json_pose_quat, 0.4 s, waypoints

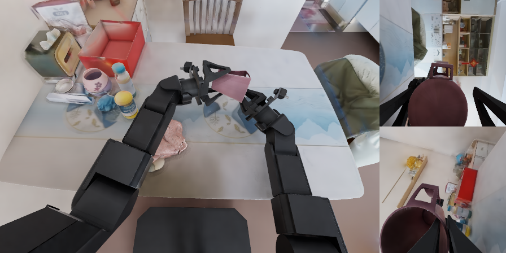R 588 -135 169, 74 65 20, 29 -4 -96, 10. L 595 -79 201, 27 -96 2, 1 3 100, 83. Base. Camera 218 24 573, 50 0 -86, 1 -100 1
{"right": {"position": [0.588, -0.135, 0.169], "rotation": [0.665, -0.602, 0.195, -0.397], "gripper": 0.010}, "left": {"position": [0.595, -0.079, 0.201], "rotation": [0.709, 0.692, 0.100, 0.090], "gripper": 0.083}, "base": [0.000, 0.000, 0.000]}

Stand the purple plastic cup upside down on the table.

{"right": {"position": [0.587, -0.135, 0.170], "gripper": 0.002}, "left": {"position": [0.594, -0.076, 0.197], "rotation": [0.702, 0.699, 0.099, 0.090], "gripper": 0.061}, "base": [0.000, 0.000, 0.001]}
